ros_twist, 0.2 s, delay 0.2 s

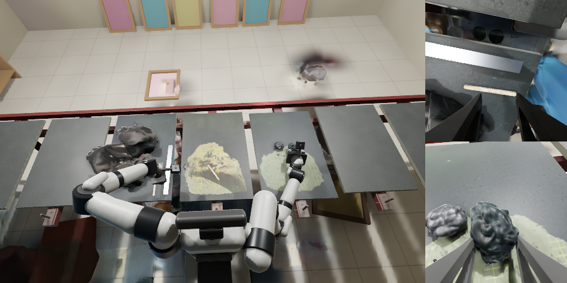R 496 -476 38, 85 -12 -52, -15 -99 -1, 46. L 322 265 102, 0 0 -100, -98 -19 0, 39. Camera -131 -14 1196, 53 1 -85, -3 -100 -2

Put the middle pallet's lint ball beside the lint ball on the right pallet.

right_twist: {linear: {x: 0.003, y: -0.003, z: -0.001}, angular: {x: 0.00, y: -0.03, z: -0.01}}
right_gripper: {position: 0.066}
left_twist: {linear: {x: 0.000, y: 0.000, z: 0.000}, angular: {x: 0.00, y: 0.00, z: 0.00}}
left_gripper: {position: 0.039}
